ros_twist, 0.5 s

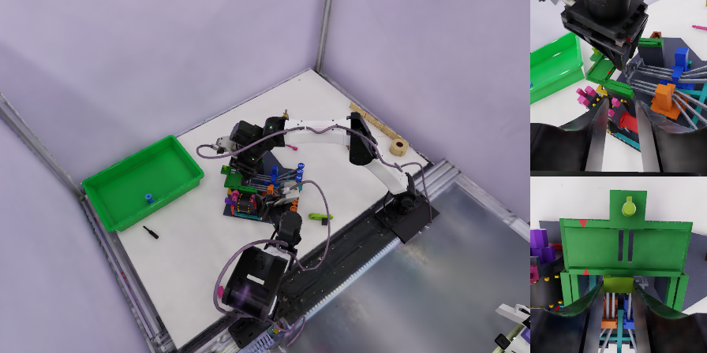R 395 79 105, 36 34 -87, 69 -73 0, 29. L 265 102 149, 97 -26 -3, -25 -91 -32, 33. Camera -167 411 1055, 45 -33 -83, -60 -80 0

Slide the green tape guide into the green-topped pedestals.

right_twist: {linear: {x: -0.008, y: -0.009, z: -0.002}, angular: {x: -0.02, y: 0.04, z: 0.02}}
right_gripper: {position: 0.000}
left_twist: {linear: {x: 0.000, y: 0.000, z: 0.000}, angular: {x: 0.00, y: 0.00, z: 0.00}}
left_gripper: {position: 0.032}
